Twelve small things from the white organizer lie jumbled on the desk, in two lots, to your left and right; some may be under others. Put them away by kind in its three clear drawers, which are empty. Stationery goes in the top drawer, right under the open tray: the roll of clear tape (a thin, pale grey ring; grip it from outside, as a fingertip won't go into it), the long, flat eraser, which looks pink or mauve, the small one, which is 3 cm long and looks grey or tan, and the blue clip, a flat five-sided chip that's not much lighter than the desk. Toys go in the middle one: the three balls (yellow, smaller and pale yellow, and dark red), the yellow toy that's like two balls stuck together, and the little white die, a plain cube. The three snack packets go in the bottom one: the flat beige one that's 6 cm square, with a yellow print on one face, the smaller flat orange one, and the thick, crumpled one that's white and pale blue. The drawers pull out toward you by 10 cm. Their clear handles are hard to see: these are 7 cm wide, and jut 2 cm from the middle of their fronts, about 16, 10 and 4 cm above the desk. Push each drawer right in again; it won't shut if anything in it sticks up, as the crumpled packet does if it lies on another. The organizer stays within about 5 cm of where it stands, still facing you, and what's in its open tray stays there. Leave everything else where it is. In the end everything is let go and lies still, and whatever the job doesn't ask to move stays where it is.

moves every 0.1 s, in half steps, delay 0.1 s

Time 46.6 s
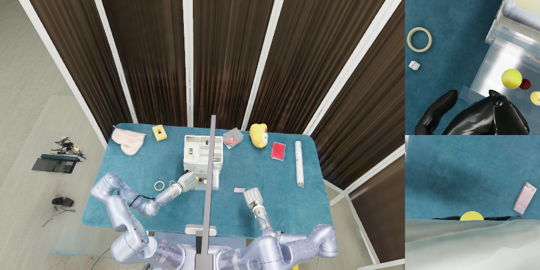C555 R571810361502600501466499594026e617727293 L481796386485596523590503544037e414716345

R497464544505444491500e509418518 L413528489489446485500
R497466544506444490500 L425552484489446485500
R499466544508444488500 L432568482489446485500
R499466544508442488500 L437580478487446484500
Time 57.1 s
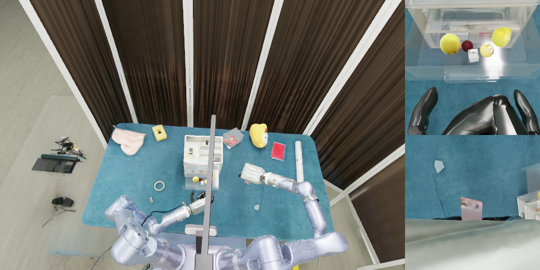C555 R565779381503599512406499534022e617730292 L506808372503569572600500496090e422745335

L500500516
L501500527
L502498544
L503498549
L502496557
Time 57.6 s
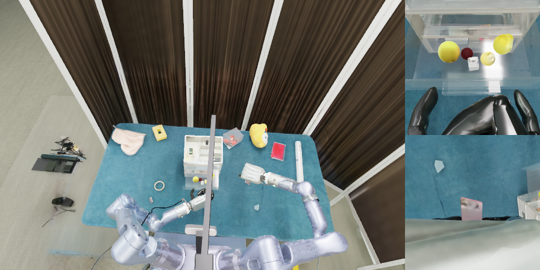C555 R565779382503599512406499534022e617730292 L506808378503570571600499496090e423744336

L501498561
L502498569
L503496571
L504496566
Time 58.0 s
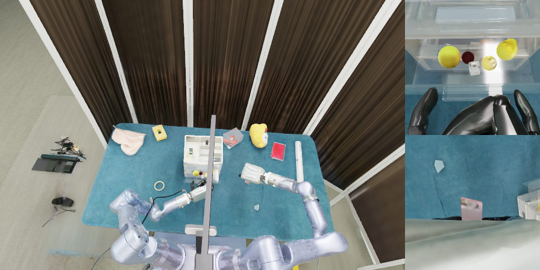C555 R565779382503599513406499534022e617730292 L506809390503570571600499497090e427742340

L506496560
L505496546
L506496536
L505498525
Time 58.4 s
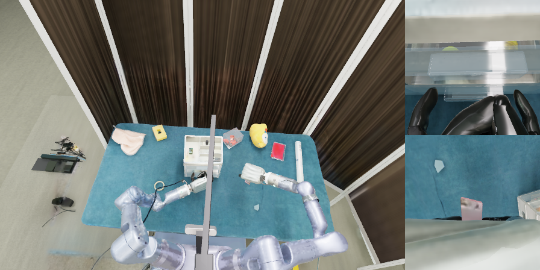C555 R565779382503599513406499534022e617730292 L506808401503570572600499497090e431741343

L503498518
L502500510
L503498505
L501498483
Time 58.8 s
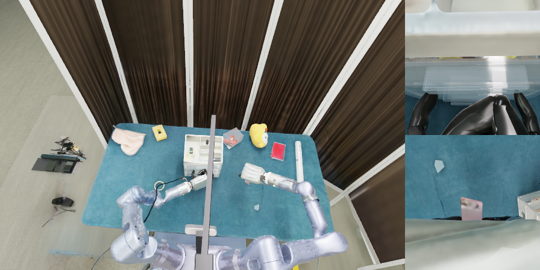C555 R565779382503599513406499534022e617730292 L506808404503570572600500496090e432741343

L501498462
L496486446497498500495
L495472441497498500495
L494446464
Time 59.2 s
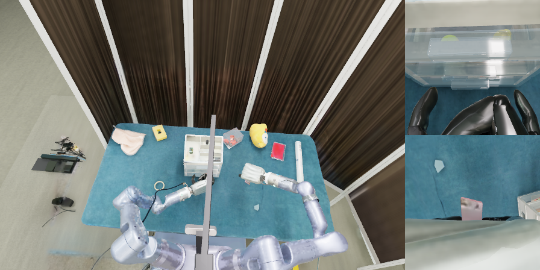C555 R565779382503599513406499534022e617730292 L507805393503569572600500496090e427738343

L493426489
L494436516
L499460523
L500482516
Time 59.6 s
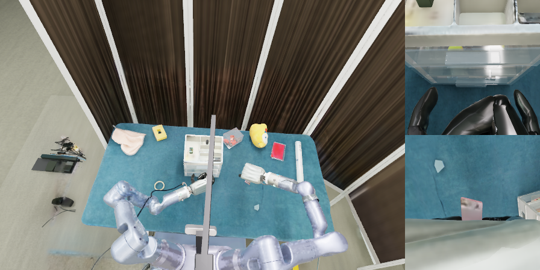C555 R565779382503599513406499534022e617730292 L506794393503570572600500496090e422731344

L502492507
hold
hold
hold
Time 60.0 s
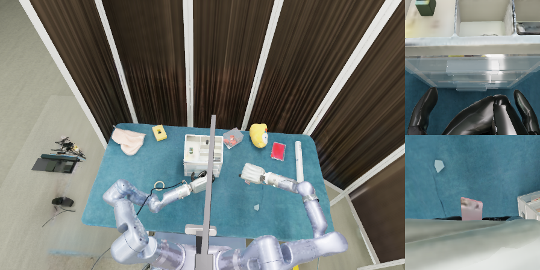C555 R565779382503599513406499534022e617730292 L506793394503570572600500496090e422729345

hold
L500500513
L499500523
L500498528503502500500
L501498530
L502500523
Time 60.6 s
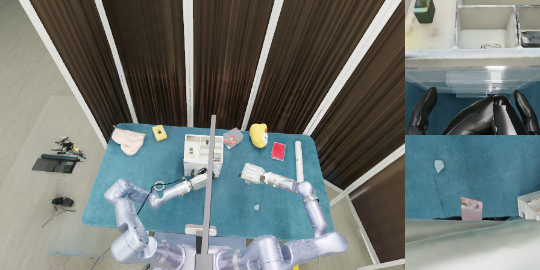C555 R565779382503599513406499534022e617730292 L506793400503570571600499496090e423728346

L503500515
L502500507502502501478
L503500503502502501478
L501502498500502500485
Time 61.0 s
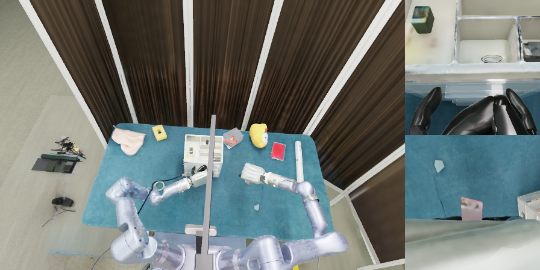C555 R565779382503599513406499534022e617730292 L506793402503570572600500496072e424728347

L500502497500502500493
L500502484500500500495
L499502473500500500495
L496502455500500500495
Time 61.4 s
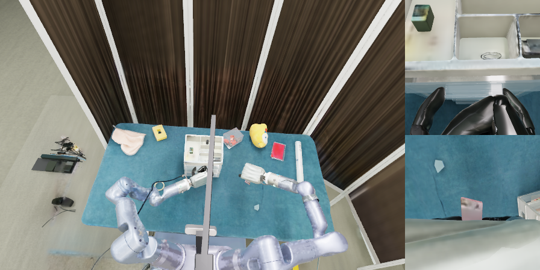C555 R565779382503599513406499534022e617730292 L506793400504569572600500495067e424728347

L497502442500500500505
L494502432
L494502427
L496502434
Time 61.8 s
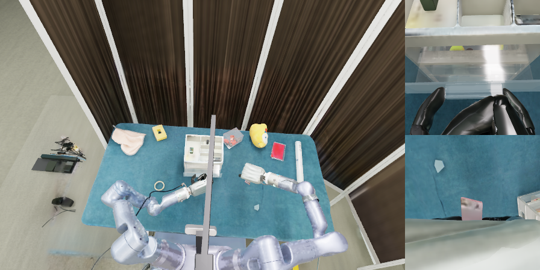C555 R565779382503599513406499534022e617730292 L506793388503569573600500495067e420730344

L495502444
L496502458
L496502471
L499502483498500499523
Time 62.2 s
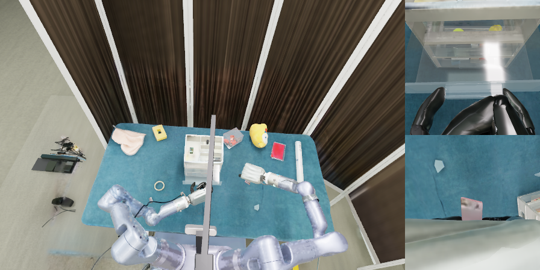C555 R565779382503599513406499534022e617730292 L505793378504569572600500495067e416733340

L499502492500500500523
L497498482500500500511
L496496468500500500505
L479498451
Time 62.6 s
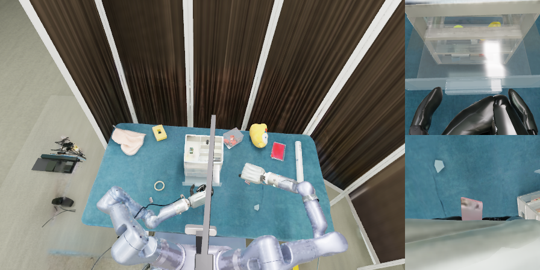C555 R565779382503599513406499534022e617730292 L505792375504569573600500495079e415734339

L464498441
L443504447493496499500
L427508456491494498500
L414520493480486496500
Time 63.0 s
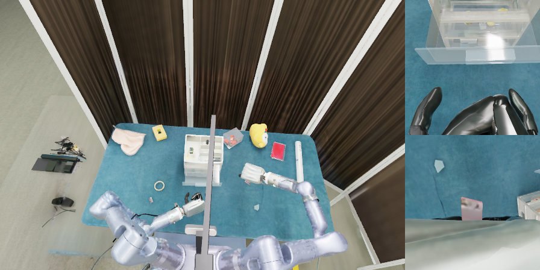C555 R565779382503599513406499534022e617730292 L495793363503571570600499496080e408733334

L411532522470478495500
L406538552465472494496
L403546562461470493500
L402544572461470496500
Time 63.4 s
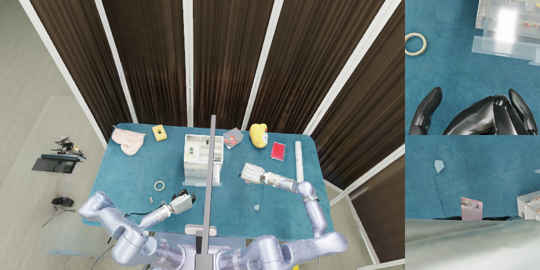C555 R565779382503599513406499534022e617730292 L479800368498586550599495513080e403727332

L405544569461472496500
L407544570461472496500
L405544569461472496500
L412540567466474497500
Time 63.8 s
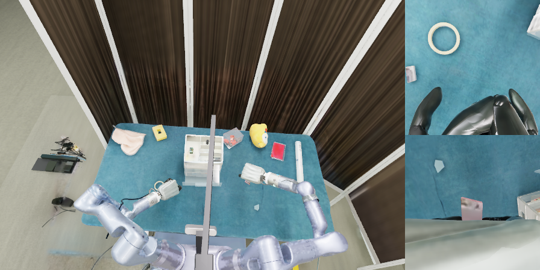C555 R565779382503599513406499534022e617730292 L460810382496598519593497536080e402718335

L416538562470478498500
L438528545482488500500
L454520532493496502500
L483512511
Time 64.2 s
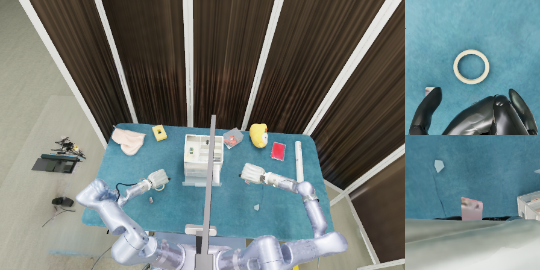C555 R565779382503599513406499534022e617730292 L445817393498600499587503549080e405714338

L497504503
L504502498
hold
hold
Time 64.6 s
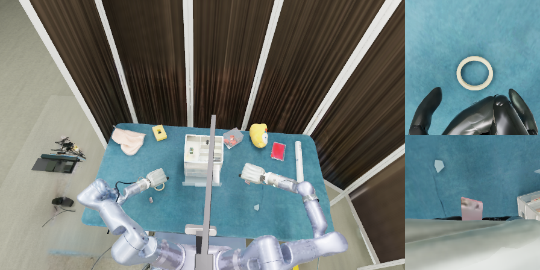C555 R565779382503599513406499534022e617729293 L443818394497600499587503549080e405716339

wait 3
R465504510501510498490 L500516500
R431510520503522500490 L500534500
R401514527505528497490 L500548497
R438508521507518495490 L500530497
R420506511507502495490 L501532496501500498500
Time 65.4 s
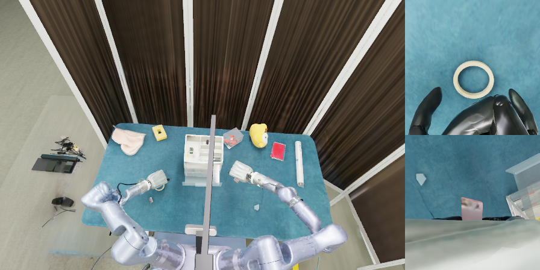C555 R551781385505599511413498549022e616723298 L443824394497600499587503549080e407721338

R449508517503518497490 L500522500
R428496523513522490490 L500526494
R418500535508538494490 L499526502
R404516524501532496490e360484625 L500526497
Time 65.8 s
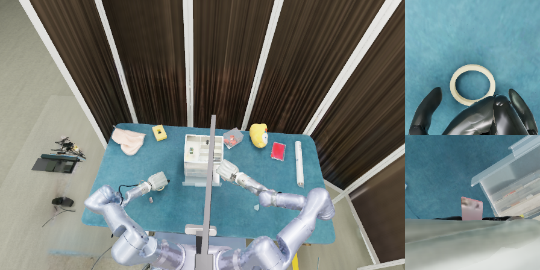C555 R535782389507599516418497558022e605701320 L443829394498600500587502549080e408727337

R412530514498520496490e380518587 L501518496
R443540509498508499490 L498512499501500498485
R473548514 L498510499501500498485
R494554513 L500506497500500500471
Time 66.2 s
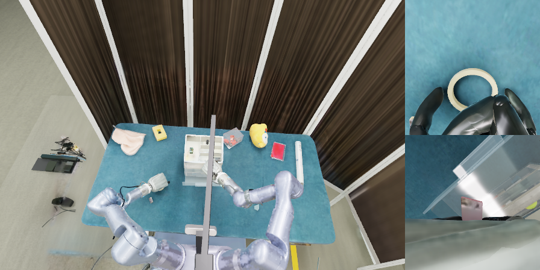C555 R520788392510598515426498567022e585704337 L443832394499600500587501549070e409731337

R499552510 L500506497497500500477
R504542508 L500504500497500500491
R502532504 L500502500500500500491
R502516501500500500519 L500486500500500500491
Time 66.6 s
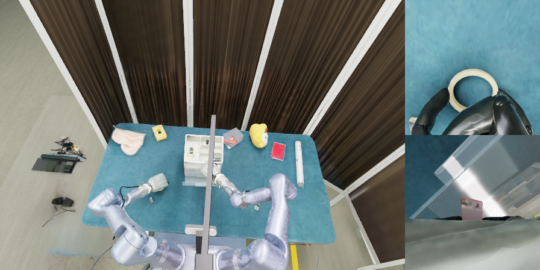C555 R519797395511598515426498568022e583712338 L443833394499600500587501549054e409731337

R501508498498500499519 L501468498
R501500498500500500509 L497436503502500501490
L497414503503502503490
R504484495 L497392500506508502490
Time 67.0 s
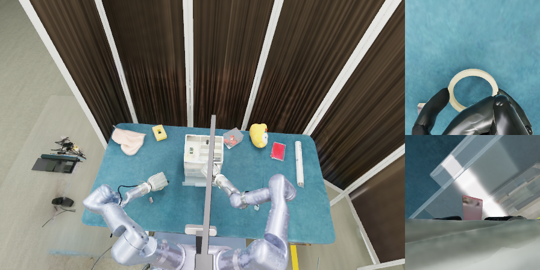C555 R519798395511598515426498568030e583713338 L444824393498600500588502548054e407722337

R504468493 L500380494509514502490
R503446490 L501370490512520502490
R507434485 L502366486513522503490
R531438479500500500506 L505374488513520503490
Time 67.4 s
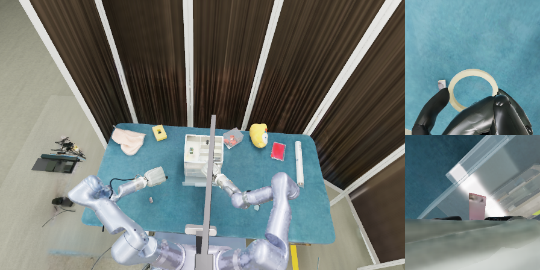C555 R520791392511598514426498567030e585707337 L444800390498600506593500538054e403701337

R553448474500500500506 L509386489512518502490
R587472471497498500510 L512422492509514502490
R607488470496498502509 L517452496506508502490
R621516469494498500506 L511480496
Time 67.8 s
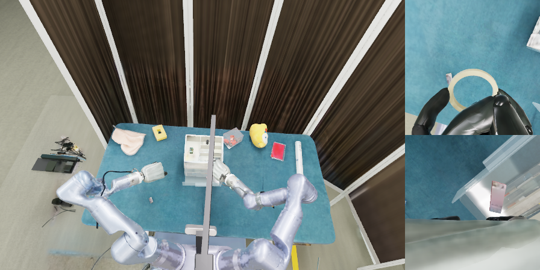C555 R532783386509599513425498566036e596697328 L447781388498599513596499527054e403685333

R615534466494496500500 L504494501
R615556463493496499500e572534409
R608568463496494499500e557546414
R606576461497492497500
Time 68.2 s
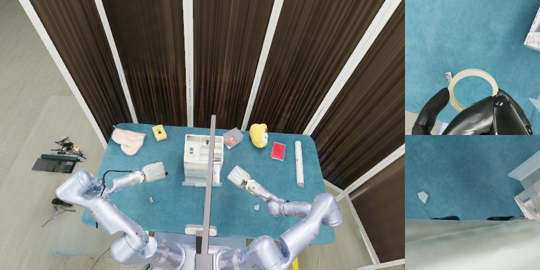C555 R557792379505600507424499565037e613701310 L448779388497599513596499526054e404683332

R604578457495492496500
R603578456497492495500
R597576456496492499500
R594576457495492503500
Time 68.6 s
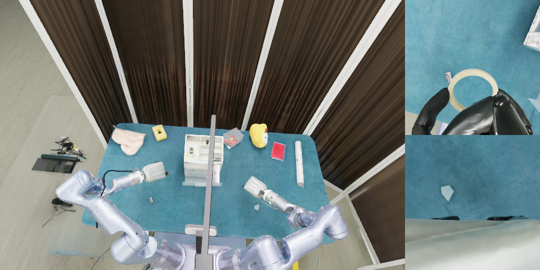C555 R576806372505600503423502563037e617708304 L448779388497599513597499526054e404683332

R596576455494492500500
R581570456494492500500
R575564461496494502500
R551548470
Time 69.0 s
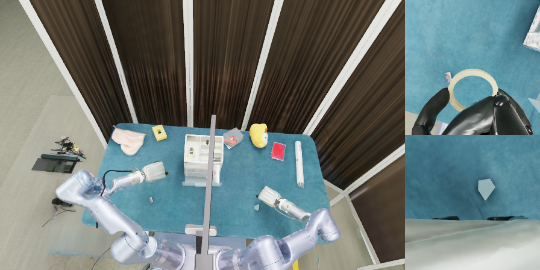C555 R596821364503600499420503560037e616720304 L448779388497599513597499526054e404683332

R533534476
R512516489
R504506493
R497500497
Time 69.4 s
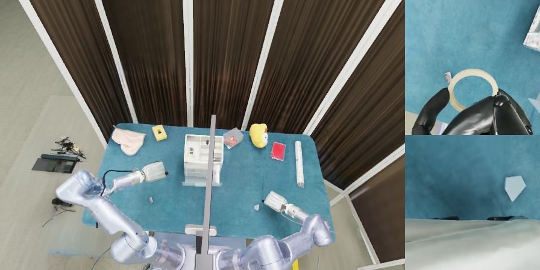C555 R603826361503600499420503559037e614730302 L448779388497599513597499526054e404683332

hold
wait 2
R479500498499512502500 L530504505500496500490
R456496499499524502500 L561508512499490502490
R441494502499536502500 L599510513497486500490
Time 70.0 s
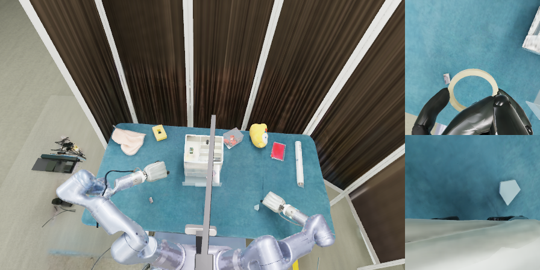C555 R597827360502600499424503565037e615728300 L453780389495599514596500529054e406684334

R438496505499544502500 L615514516496482502490
R445510500498536506500 L627516505491480498490
R460520500498528506500 L629514499491480498490
R479530500499516502500 L622514495493484499490
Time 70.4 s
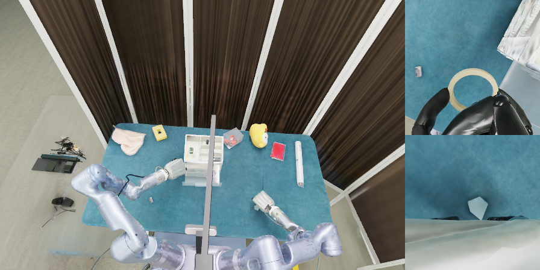C555 R587827361502600499440502580037e618726293 L474781393491599513591503540054e414687342

R486532498499508504500 L615512497494488498490
R500524500 L585522501497492497490
R498516499 L563528506
R498512499499500502491 L532542509
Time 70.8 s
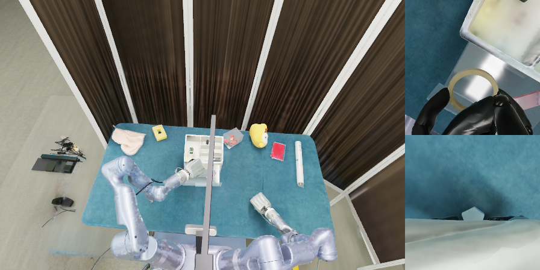C555 R585833361501600499444502583037e616732291 L494785393491599510588503547054e432693352

R499512502500500500491 L517548511
R499510502500500500475 L504550511
R500508497498500499478 L499548510
R497504497498498499491 L499536507
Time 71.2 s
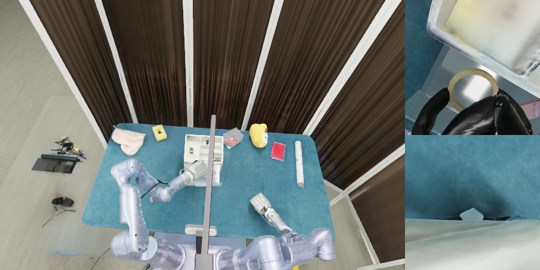C555 R585834361501600499445501583022e615734291 L497793396491599510588503547054e436701354

R497504497497500500491 L497528503
R497488497497500500491 L499516502499500502520
R500472497 L497510500499500502520
R500442506503498500490 L497502500500500500509
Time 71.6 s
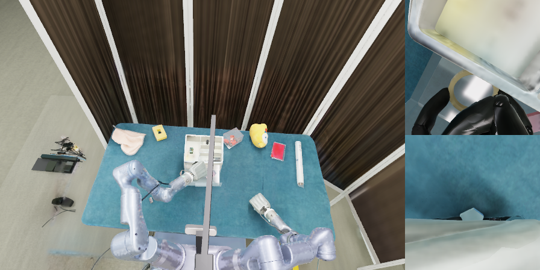C555 R584833361501600498444502583022e616732291 L497798397491599510588504547059e437704355

R502426510503496500490 L500500497
R489410522504486498490 L498484493
R482400534507476495490 L495466493
R469392549510464495490 L495444488
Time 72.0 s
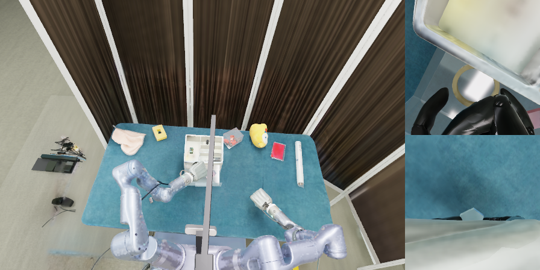C555 R582818363501600499438501579022e619719293 L497796396490599509588504547062e436702354

R465390554511456493490 L494434479
R461388556512452492490 L481442460
R461390556512452492490 L467454443
R459400552512458492490 L434474442498500499484
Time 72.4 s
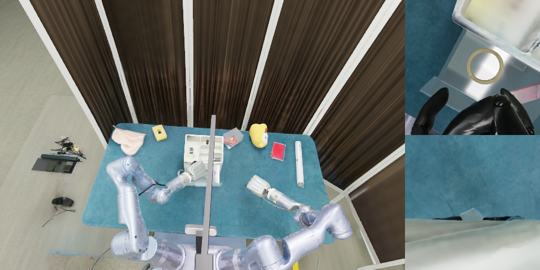C555 R574796373502600505418499557022e616700304 L495784389491599510588504547062e433693352

R458410546512462492490 L412486449497502497484
R464440530508474496490 L387506470496502499478
R470464520505484497490 L377518485493504499485
R484486507501492498490 L379554497494504500500
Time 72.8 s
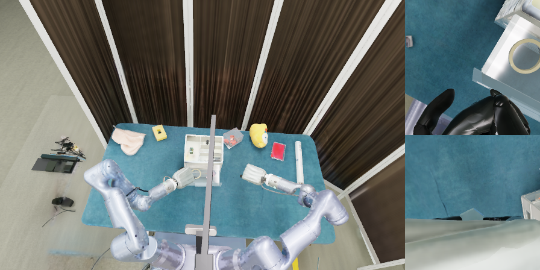C555 R567781381503599512407499538022e610690311 L478782380494600507590502544039e417690345

R496492505 L391580502496506502500
L408606498492508501500
L416616500493508499500
L426612498493508499500
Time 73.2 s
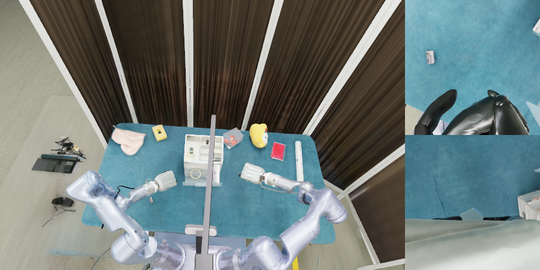C555 R565779382504599512407499536022e609689312 L455802381496600501592503540036e404699338

L432604497496508499500
L452576498498506499500
L467556493
L488526495
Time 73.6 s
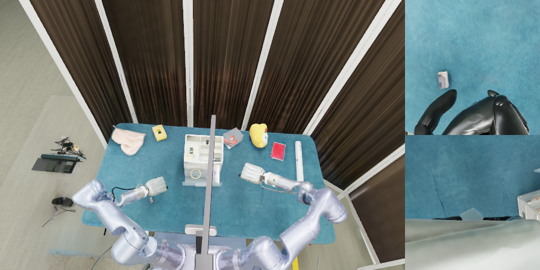C555 R565779382504599512407499536022e609689312 L444817382497600499593503537036e403712337

L495510493
L501502496
L501502496
L501504496
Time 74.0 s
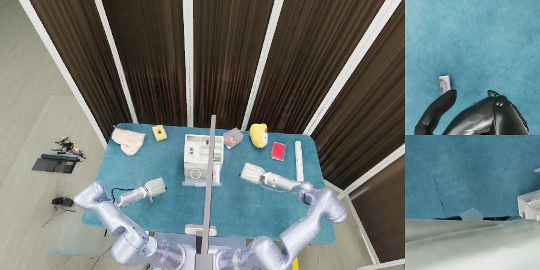C555 R565779382504599512407499536022e609689312 L443819381497600500593503537036e403715337

L500504494
L500502497
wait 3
R467504511500490500490 L483512483
R435510521498480499490 L465524467
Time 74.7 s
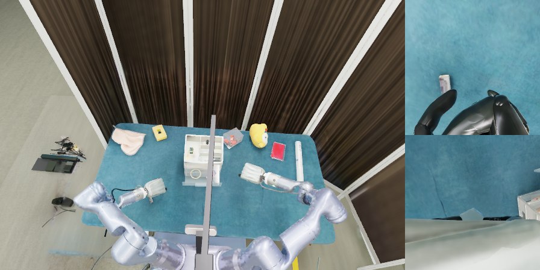C555 R565779382504599512406499535022e608690314 L443819380497600500593503537036e403716336

R397512528497468500490 L454542458498500499500
R379514531496462499490 L459548462
R366512528496458499490 L475548474
R364510521496456499490 L490544487
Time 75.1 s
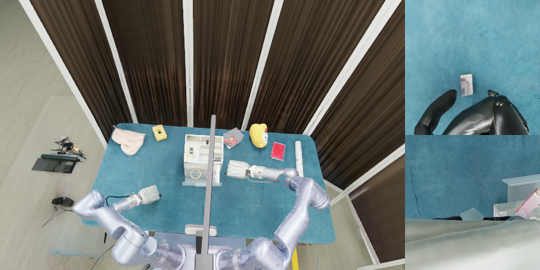C555 R544782388502599510401500514022e598694326 L435828374498600499593503537036e401724331

R368508514498462499490 L501532496
R372508509498466499490 L500522497
R396516509497478500490 L500514500500500500487
R416524510500486500490 L498512499500500500487
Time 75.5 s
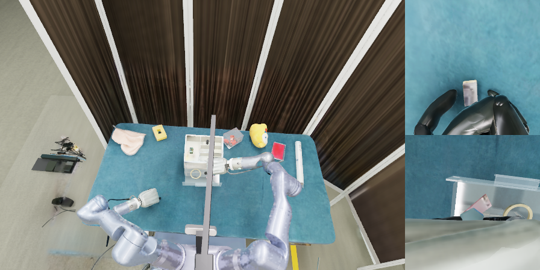C555 R519783392500600508401501489022e581702338 L434833373498600499593502537032e402731329

R449538504498494499490 L500508497500500500475
R471548504 L500506497500500500479
R489552501 L500504500500500500491
R495552496 L497502500500500500491
